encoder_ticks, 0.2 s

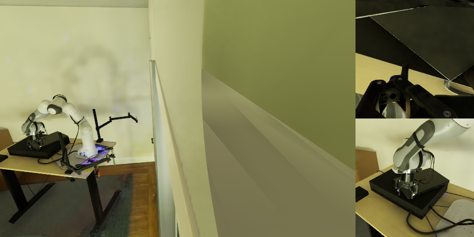R joints 44 -24 144 -123 38 138 -127, 556 107 14, 0 19 -98, -95 -31 -6, 75. Camera -1207 1595 1154, 14 -90 -41, -99 -15 0
2545,1781,3684,644,2475,3618,598,75

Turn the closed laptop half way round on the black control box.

2521,1726,3680,711,2484,3608,629,75
